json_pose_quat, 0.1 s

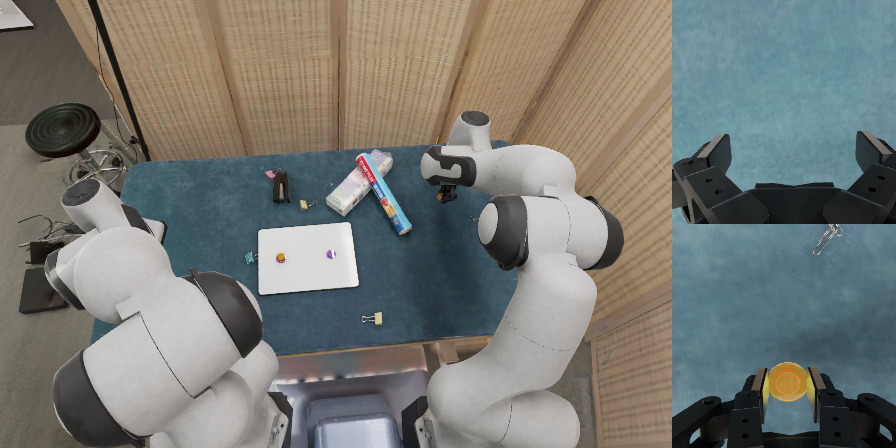R 648 -285 81, 0 0 -100, -100 0 0, 27. L 319 507 198, 0 0 -100, -100 1 0, 85. Camera -97 45 1128, 51 0 -86, 2 -100 1
{"right": {"position": [0.648, -0.285, 0.081], "rotation": [0.001, -0.708, 0.706, -0.001], "gripper": 0.027}, "left": {"position": [0.319, 0.507, 0.198], "rotation": [0.001, 0.702, -0.712, 0.002], "gripper": 0.085}}

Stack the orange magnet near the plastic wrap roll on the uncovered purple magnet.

{"right": {"position": [0.637, -0.267, 0.107], "rotation": [0.001, -0.708, 0.706, 0.000], "gripper": 0.000}, "left": {"position": [0.320, 0.507, 0.198]}}
